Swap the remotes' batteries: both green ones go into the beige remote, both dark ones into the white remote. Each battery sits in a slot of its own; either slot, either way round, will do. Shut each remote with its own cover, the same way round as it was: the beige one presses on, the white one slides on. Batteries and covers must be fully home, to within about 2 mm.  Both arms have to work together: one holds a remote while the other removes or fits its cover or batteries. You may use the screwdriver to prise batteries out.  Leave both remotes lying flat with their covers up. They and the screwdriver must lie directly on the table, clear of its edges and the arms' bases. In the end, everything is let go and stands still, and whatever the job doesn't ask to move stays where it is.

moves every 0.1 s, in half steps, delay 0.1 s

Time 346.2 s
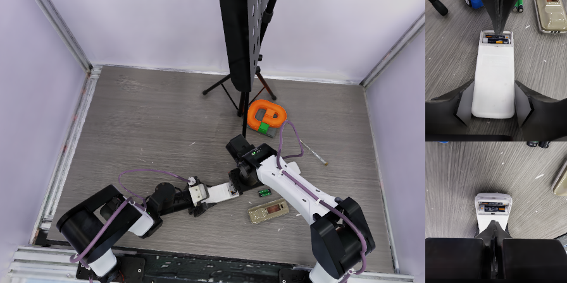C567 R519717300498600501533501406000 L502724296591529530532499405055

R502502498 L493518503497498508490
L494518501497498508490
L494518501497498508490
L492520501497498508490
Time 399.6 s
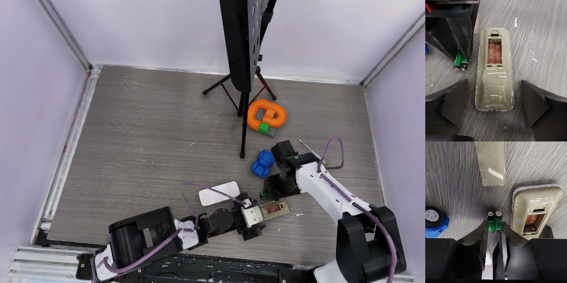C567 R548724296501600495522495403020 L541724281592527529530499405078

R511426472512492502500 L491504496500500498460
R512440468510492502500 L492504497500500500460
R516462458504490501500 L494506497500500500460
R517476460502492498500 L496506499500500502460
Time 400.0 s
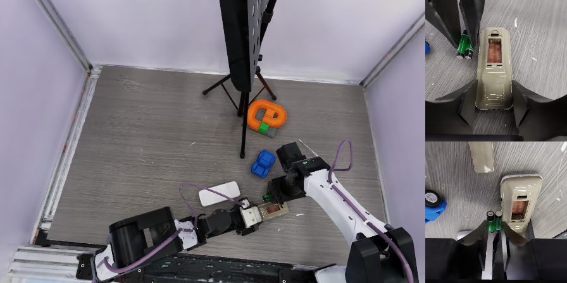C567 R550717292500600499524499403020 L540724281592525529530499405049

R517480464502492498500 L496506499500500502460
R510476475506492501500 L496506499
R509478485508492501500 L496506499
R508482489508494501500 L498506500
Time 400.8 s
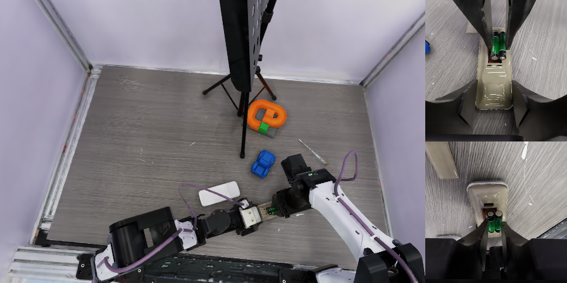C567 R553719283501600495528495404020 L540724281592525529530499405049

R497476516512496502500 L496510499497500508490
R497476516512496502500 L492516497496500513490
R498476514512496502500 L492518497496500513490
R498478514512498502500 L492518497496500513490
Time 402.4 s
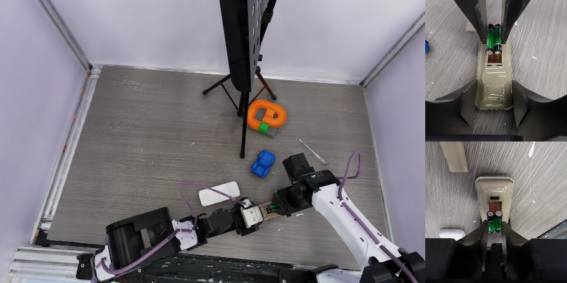C567 R553716285500600500530500404020 L540724281592528529530499405049

L496512497
L496512497
L496510497
L496510497
L496510497
L496510497
L496510497
L496510497
R496504499 L496510497
R494508497 L496510497
R492512497 L496510497
R492516497 L496510497
R494518499 L496510497
R494520499 L496510497
R494520497 L496510497
R495520495 L496510499
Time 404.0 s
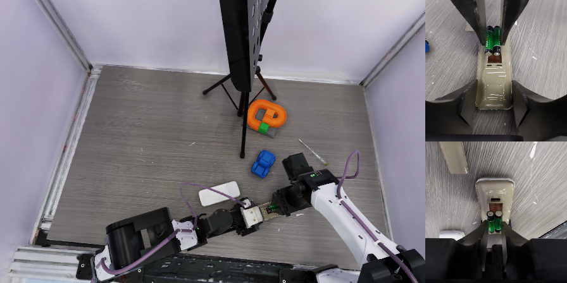C567 R553717285500600500530500404020 L540724281592528529530499405049

R497518491 L496510499
R498518489 L496510499
R498518489 L496510499
R498516489 L496510499
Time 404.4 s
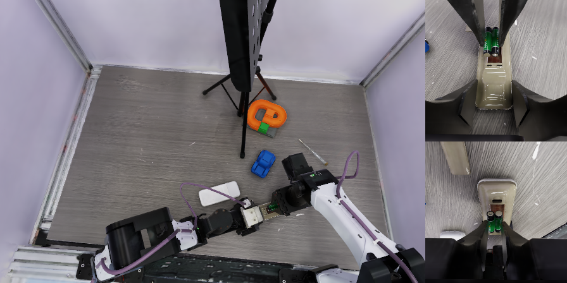C567 R552717285500600500530500404020 L540724281592528529530499405049

R497516491 L496510499
R497512491 L496508499
R496506497 L496508499
R496502499 L496508499
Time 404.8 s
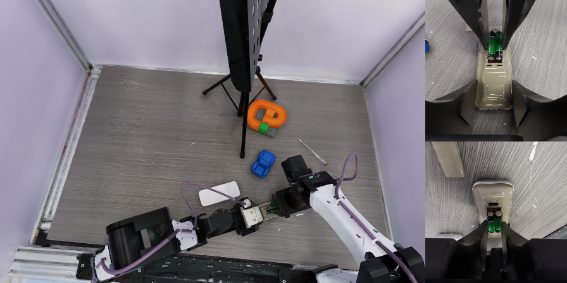C567 R552719284500600499529500404020 L540724281592528529530499405049

L496508499
L496508499
L496508499
L496508499
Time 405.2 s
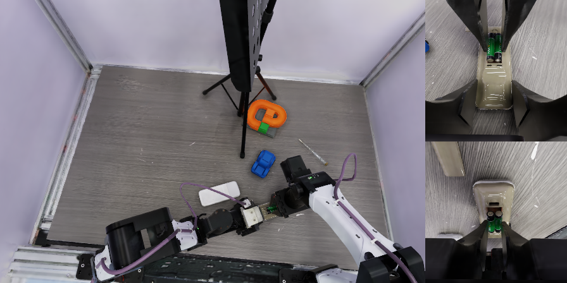C567 R552719284500600500529500404020 L540724281592528529530499405049

L496508499
L496508499
L496508499
L496508499
L496508499
R504500501 L496508499
R508502501500502500500 L496508499
R508504501 L496508499
R506506501 L496508499
R504506503 L496508499
R503506505 L496508499
R503506505 L496508499
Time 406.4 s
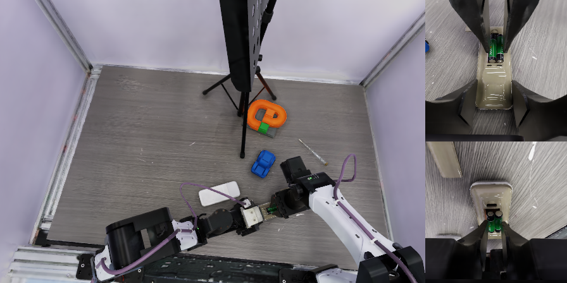C567 R552720283500600499529499404020 L540724281592528529530499405049

R503504505 L496508499
R503502505 L496508499
R503502507 L496508499
R503502505 L496508499
R503502505 L496508499
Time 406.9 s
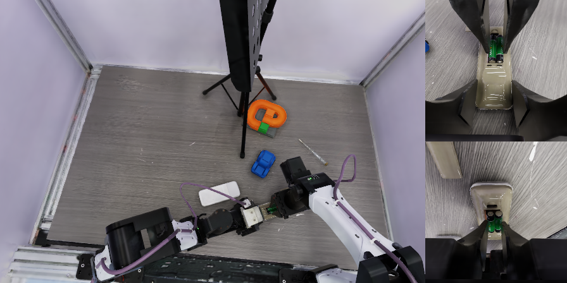C567 R552720284500600500529500404020 L540724281592528529530499405049

R504502503 L496508499
L496508499
L496508499
L496508499
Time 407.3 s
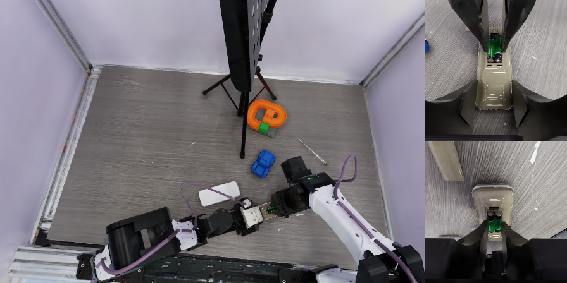C567 R553720284500600500528500404020 L540724281592528529530499405049

L496508499
L496508499
L496508499
L496508499
L496508499
R500500500500500500514 L496508499
R500500500500500500510 L496508499
R500500498500500500508 L496508499
R504500491 L496508499
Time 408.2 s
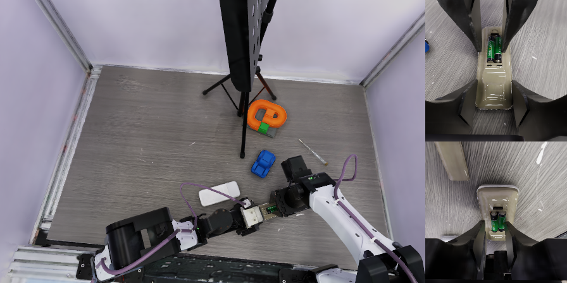C567 R552720285499600502528502404030 L540724281592528529530499405049

R504500491 L496508499
R504500491 L496508499
R504500491 L496508499
R504500491 L496508499
R502500490 L496508499
R502500490 L496508499
R504500491 L496508499
R503500492 L496508499
R501500492 L496508499
R501500496 L496508499
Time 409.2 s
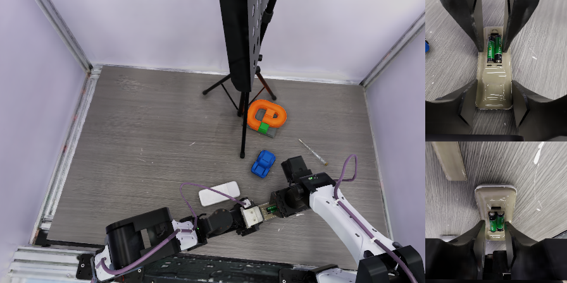C567 R553721284499600500528501404029 L540724281592528529530499405049

R499498504 L496508499
R499498504 L496508499
R499498504 L496508499
L496508499
R499498504 L496508499
L496508499
L496508499
L496508499
L496508499
R500494502 L496508499
R500490500 L496508499
R498484500 L496508499
R496476501 L496508499
R495470503500498500500 L496508499
R492466509 L496508499
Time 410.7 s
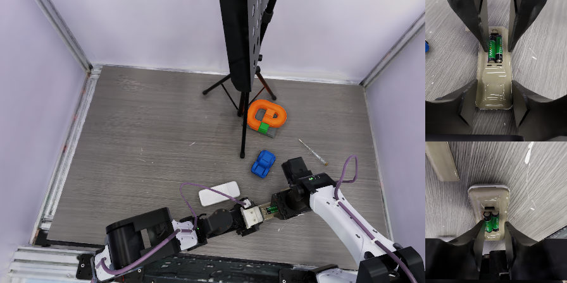C567 R553720283500600498528498404029 L540724281592528529530499405049

R494470513 L496508499
R491476517508500501500 L496508499
R490480523511500504500 L496508499
R489480528513500504500 L496508499
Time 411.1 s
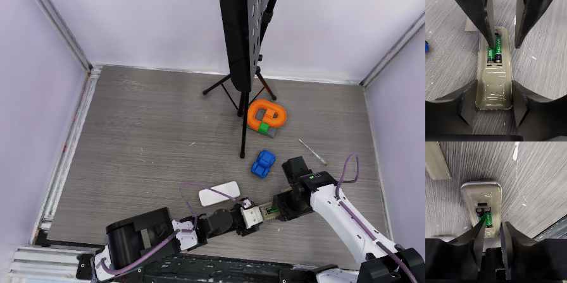C567 R554718281502600494528494404029 L540724281592528529530499405049

R487482530513500504479 L496508499
R487484530513500504479 L498506500
R489486528511500504484 L498506500
R490490521509500504500 L498506500
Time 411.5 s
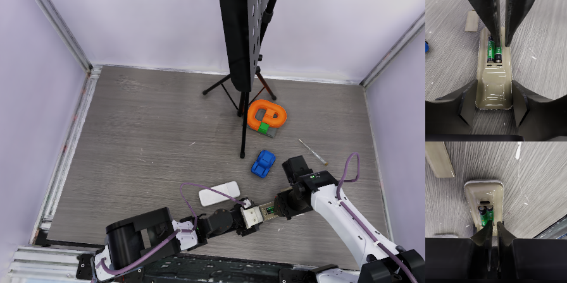C567 R554717282501600496528496404007 L540724281592528529530499405049

R493494517508500503500 L496506499
R494498511 L498506500
R495500507 L498506500
R495500503 L498506500
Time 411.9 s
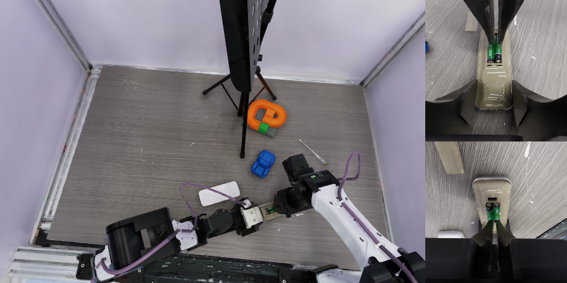C567 R553716284501600499529499404006 L540724281592528529530499405049

L498506500
L498506500
L498506500
L498506500
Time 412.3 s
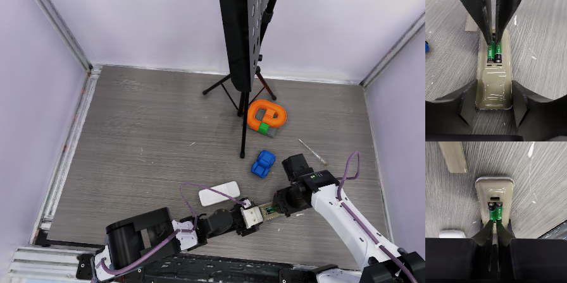C567 R552716284500600500529500404006 L540724281592528529530499405049

L498506500
L498506500
L498506500
L496506499
L498506500
L498506500
L498506500
L498506500
R502506498 L498506500
R502510498 L498506500
R504514499 L498506500
R507516497 L496508499
R507520495 L498506500
R508524491 L498506500
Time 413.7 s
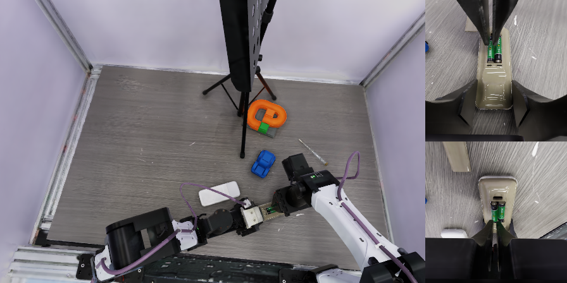C567 R552716285499600502529502404006 L540724281592528529530499405049

R508524487 L498506500
R508522487 L498506500
R506518487 L498506500
R506518487 L498506500
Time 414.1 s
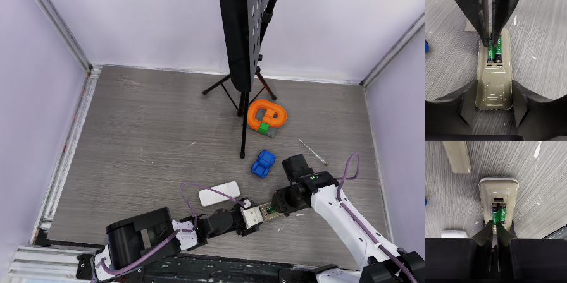C567 R552717285499600502529503404006 L540724281592528529530499405049

R506518487494500497500 L498506500
R508518487494500497500 L496506499
R506516489494500497500 L498506500
R505510493 L498506500
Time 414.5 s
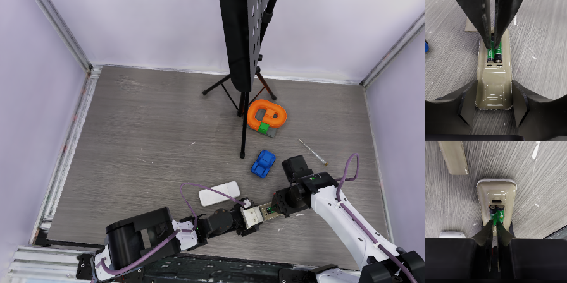C567 R552718285499600502529502404006 L540724281592528529530499405049

R505508497 L498506500
R504506499 L498506500
R504506499 L498506500
R502502498 L498506500
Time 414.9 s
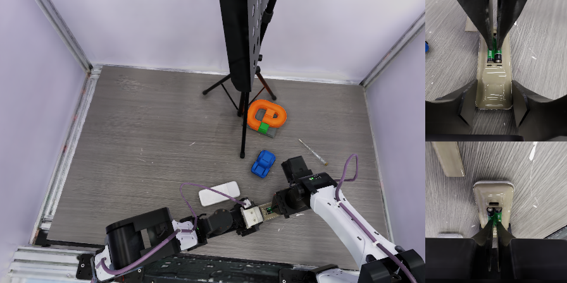C567 R552719284500600500529500404006 L540724281592528529530499405049

L498506500
L498506500
L498506500
R502502500 L498506500
R502504500 L498506500
R502506500 L498506500
R504508499 L498506500
R504510499 L496508499
R505512497 L498506500
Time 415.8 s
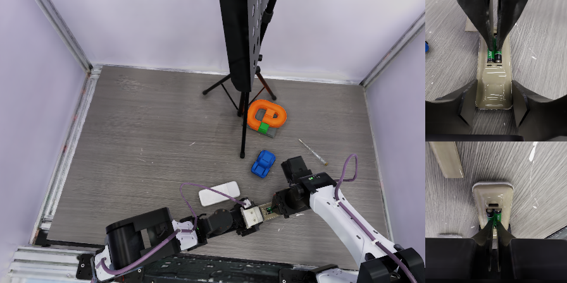C567 R552719284500600500529500404006 L540724281592528529530499405049

R504512499 L498506500
R505510497 L498506500
R505510497 L496508499
R505510497 L496506499
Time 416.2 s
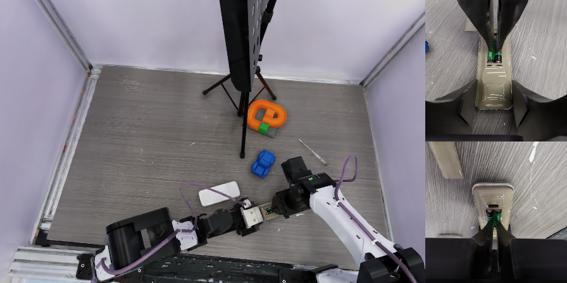C567 R552720284500600500529500404006 L540724281592528529530499405049

R505510497 L498506500
R505508497 L498504502
R504504499 L500504500
L498506500
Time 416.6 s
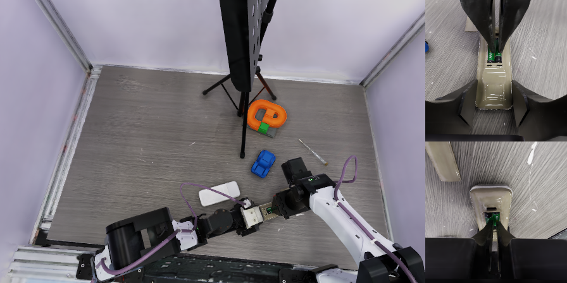C567 R553721283500600500529500404006 L540724281592528529530499405049

L498506502
L498506500
L498506500
L498506500
L498506500
L498506500
L498506500
L498506500
L498506500
R500496500 L498506500
R500490500 L498506500
R500478500 L498506500
R500468500 L498506500
R500458500 L498506500
R498446502 L498506500
R505440517501500504532 L496506499
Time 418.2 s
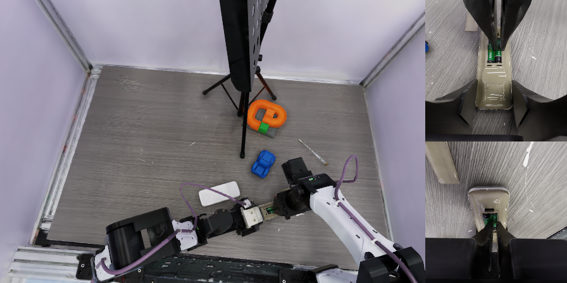C567 R554720283502600499529498404006 L540724281592528529530499405049

R515436531503500507533 L496508499
R534450551505500507525 L498506500
R542466558503496507500 L500504500
R538482551499492506500 L498506500
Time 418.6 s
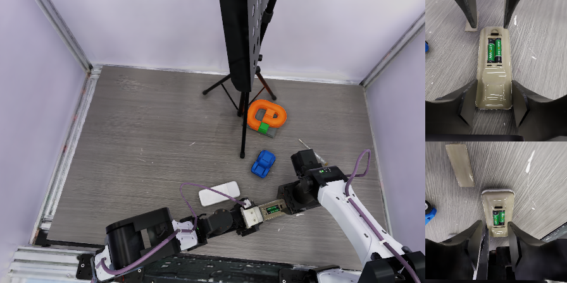C567 R559715288502600500526500403038 L540724281592528529530499405049

R530492546499490506500 L496506499
R521490542501490504500 L496506499
R515490541505492505500 L498506500
R511488543507494505500 L500504502
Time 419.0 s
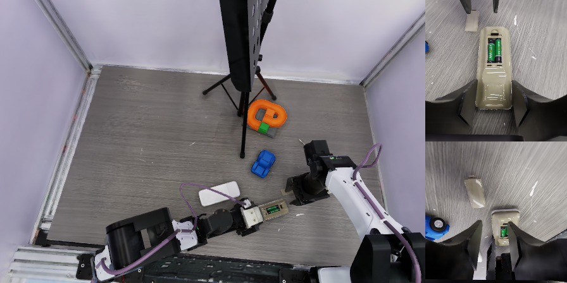C567 R566717294502600497526496404038 L540724281592528529530499405049

R504486537509494506500 L500504500
R500486536509494506500 L498506500
R496488534509496506500 L496506499
R496490534509496506500 L498506500
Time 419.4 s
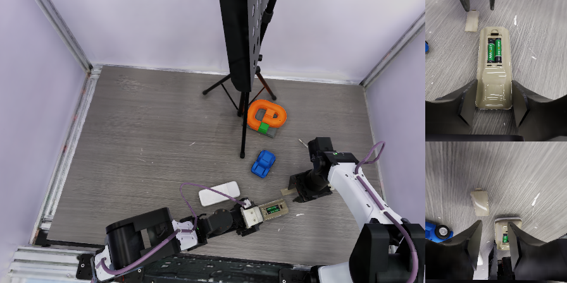C567 R569719296502600496528495404038 L540724281592528529530499405049

R496492534509498506500 L498506500
R496490534509498506500 L498506502
R496490536511498506500 L498506500
R494486533511498506500 L498506500
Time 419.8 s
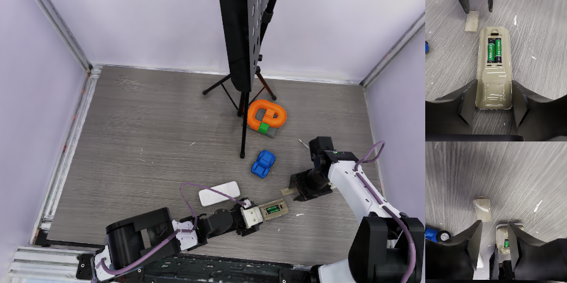C567 R570721297502600495528495404038 L540724281592528529530499405049

R490482531511498506500 L498506502
R487478526509498506500 L498506500
R488478524509498506500 L498506500
R488478524509498506500 L498506500
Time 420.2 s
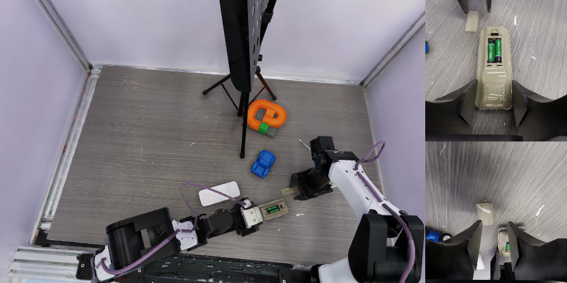C567 R571722298502600496528496404038 L540724281592528529530499405049

R486478524509498506500 L498506500
R486480520507498505500 L498506500
R488486512505498505500 L498506500
R489492504 L496506499
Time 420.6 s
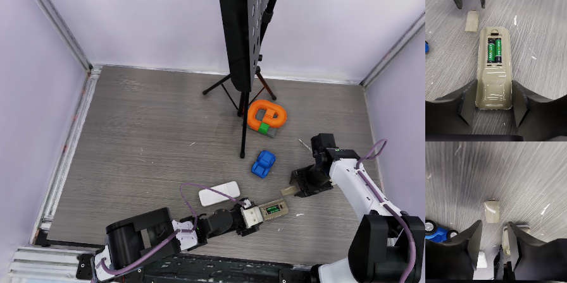C567 R571720301502600500528499404038 L540724281592528529530499405049

R492494499 L498506500
R494496497 L498506500
R496496497 L498506500
R498496498 L498506500
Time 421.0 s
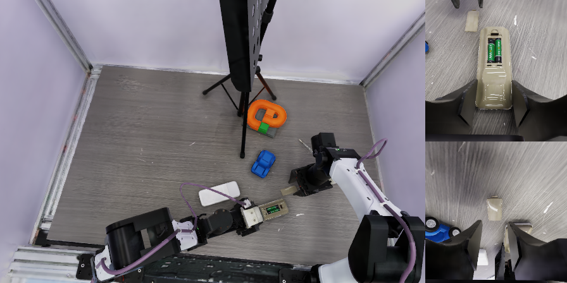C567 R570719301500600500528500404038 L540724281592528529530499405049

R498496498 L498506500
R498496498 L498506500
L498506500
L498506500
L498506500
L498506500
L498506500
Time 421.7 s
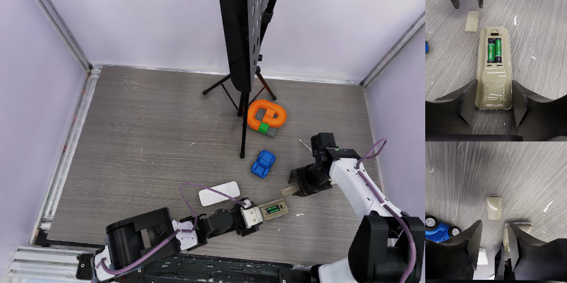C567 R570719301500600500529500404038 L540724281592528529530499405049

L498506500
L496506499
L496508499
R498512500 L498506500
R494522499 L500504500
R494522499 L498504500
R496530499 L498506500
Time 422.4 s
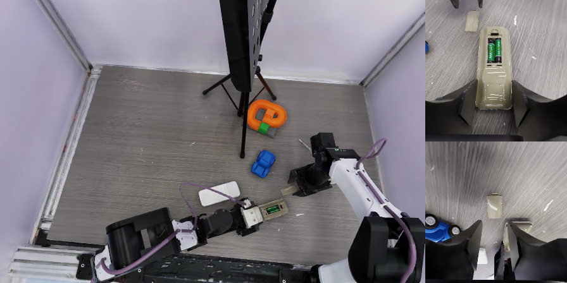C567 R569719301500600501529501404038 L540724281592528529530499405049

R499536496 L498506500
R499542494 L498506500
R499538492 L498506500
R499534492 L498506500
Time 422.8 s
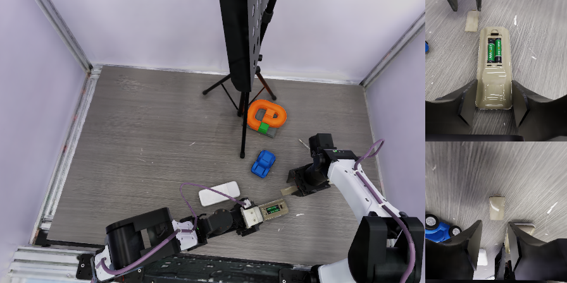C567 R569720302500600502530502405038 L540724281592528529530499405049

R499534492494502499500 L498506500
R499536492494502499500 L498506500
R500538490494502499500 L498506500
R502542488492502501500 L498506500
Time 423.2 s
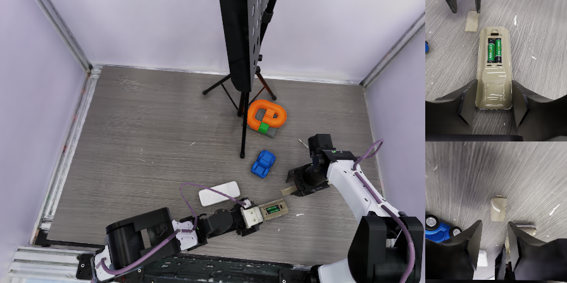C567 R568721302500600503531503405038 L540724281592528529530499405049

R502544486492502501500 L496506499
R502544488492502501500 L496506499
R502540486492504499500 L498506500
R504536489494504499500 L498504500
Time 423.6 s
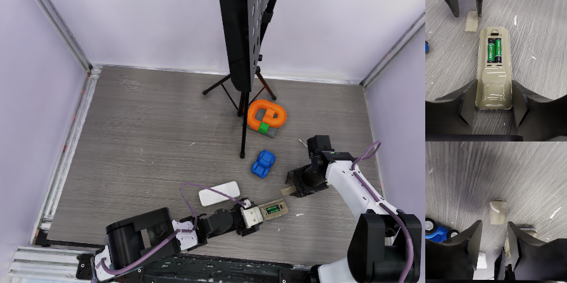C567 R568723302500600503531503405038 L540724281592528529530499405049

R504532489494504499500 L500504500
R504530489492502499500 L498506500
R504528489492502499500 L498506500
R504528491494502499500 L498506500
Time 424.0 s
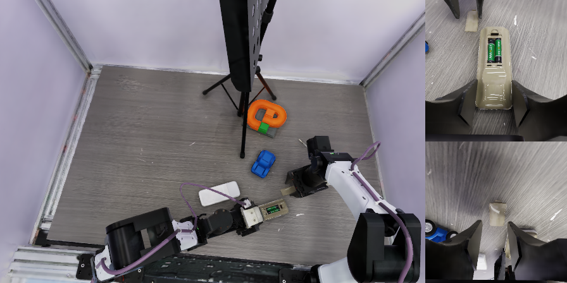C567 R568723302500600503531503405038 L540724281592528529530499405049

R504526491494504499500 L498506500
R503518492 L498504500
R502508498 L498506500
R502506498 L498506500
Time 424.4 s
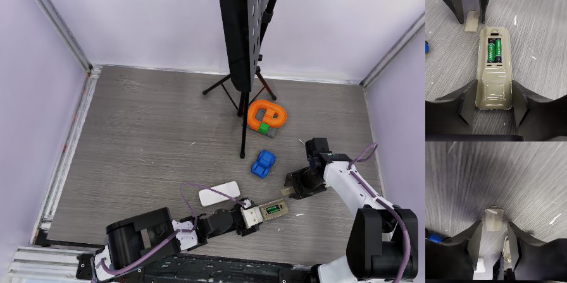C567 R568726301500600501531501405038 L540724281592528529530499405049

R503506496 L498506500
R503506496 L498506500
R503506496 L498506500
R503506496 L498506500
R503506496 L498506500
R503506496 L498506500
R503506496 L498506500
R503506496 L498506500
R502504498 L498506500
R500502498 L498506500
R500502498498502500472 L498506500
R502502500498502500472 L498506500
R502502500498502500478 L498506500
R502502500498502500489 L498506500
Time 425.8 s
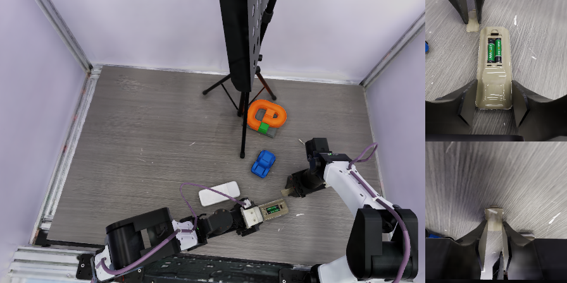C567 R568726300500600500530500405022 L540724281592528529530499405049

R502502502500502500489 L498506500
R502502502500502500489 L498506500
L498506500
L498506500
L498506500
L498506500
L498506500
L498506500
L498506500
L498506500
L498506500
L498506500
L498506500
L498506500
L498506500
R500498500 L498506500
R500494500 L496508499
R500486500 L496506499
R500478502 L498506500
R500466502 L498504500
R500454502 L498504500
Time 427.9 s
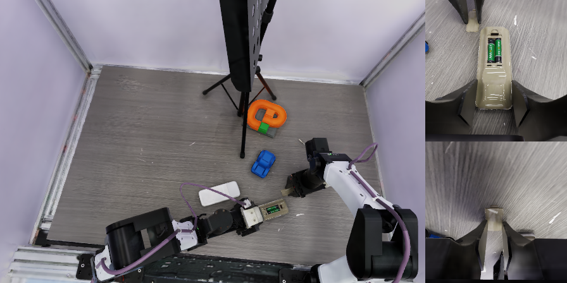C567 R568726300500600500529500404022 L540724281592528529530499405049

R501442504 L498506500
R502436502 L498504500
R500444500 L498504500
R500452498 L498506500
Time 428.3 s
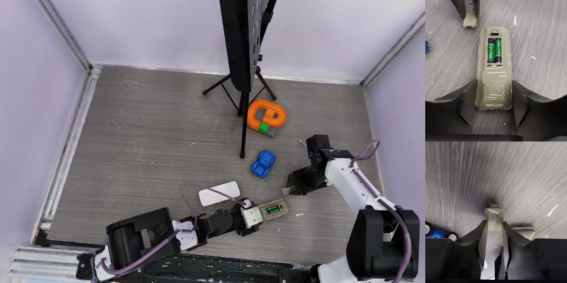C567 R568723301500600498529498404022 L540724281592528529530499405049

R500460498 L498504500
R502460502506498499490 L498506500
R501460506508498499490 L498506500
R501462508508498499490 L498504500
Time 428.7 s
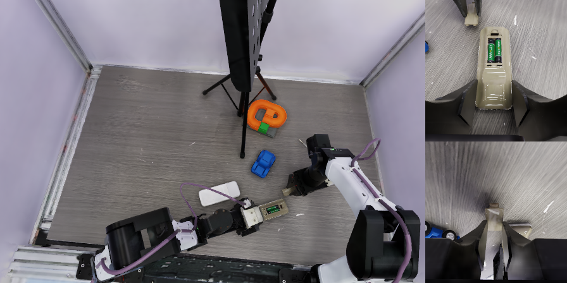C567 R568722300500600496529496404022 L540724281592528529530499405049

R501466506508498499490 L498506500
R500478502 L498506500
R500494498 L498504500
L498504500
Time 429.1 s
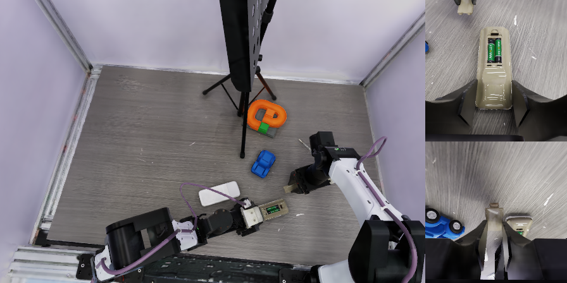C567 R568717301500600500529500404022 L540724281592528529530499405049

R502504500 L498506500
R502504500 L500504502
R500504502 L498504502
R500504502 L498506500
R500504502 L498506500
R502504500 L498506502
R500504500 L498506502
R500504500 L498506500
R500504500 L498506500
R486494485 L498506502
R471486470 L498506500
R452484451 L498506500
R441484435 L498506500
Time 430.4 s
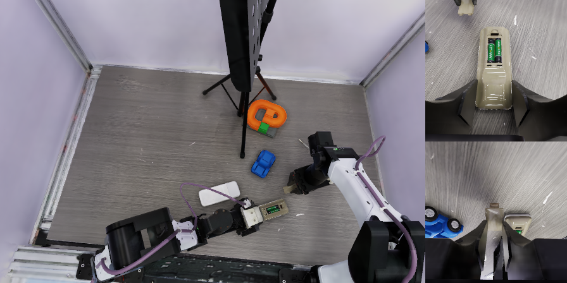C567 R567716300500600500531500405022 L540724281592528529530499405049

R444490427498506500490 L496508499
R455498433498510502490 L496506499
R465504443496512499490 L498506500
R474508453496512499490 L498506500
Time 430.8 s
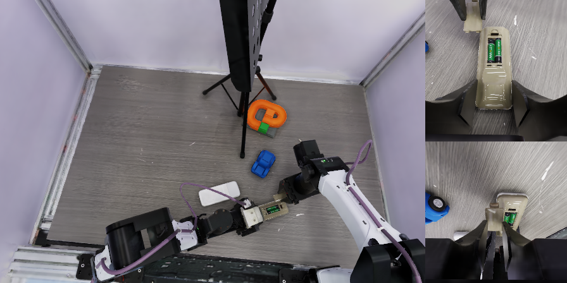C567 R558714292500600501533501406022 L540724281592528529530499405049

R476506461498510500490 L498504500
R484506465498508500490 L498506500
R487506469498508500490 L498504500
R489508472500508500490 L498504502
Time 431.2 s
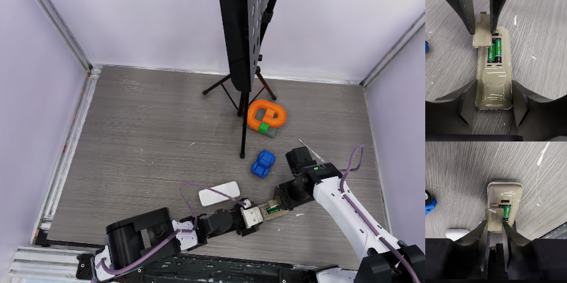C567 R554715288500600500532500405022 L540724281592528529530499405049

R488510474498508500490 L498506500
R489512472500506500490 L498504500
R489508480500506500490 L498504502
R495508483502506500490 L498506500
